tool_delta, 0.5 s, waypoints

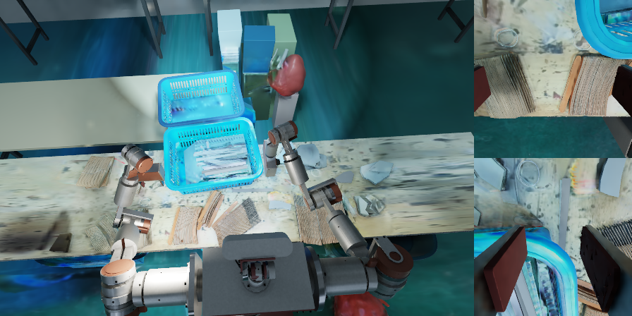R 130 1178 625, -1 100 4, 5 4 -100, 37. L -417 1140 532, 0 100 2, 100 0 6, 84. Camera 1402, -1 86 51, 100 2 0

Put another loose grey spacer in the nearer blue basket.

R527517494499500501499 L500500500500500500500
